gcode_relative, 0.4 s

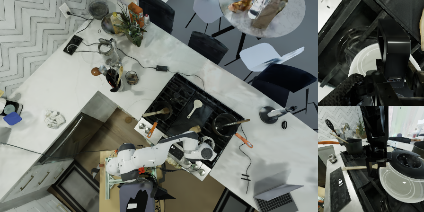R 138 -615 175, 12 -15 -98, 99 -1 13, 28. Camera 155 -284 1491, 24 -2 -97, -7 -100 0

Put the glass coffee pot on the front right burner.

G91 G1 X-3.5 Y-6.2 Z-11.3 A0.0 B0.0 C0.0 S0.1
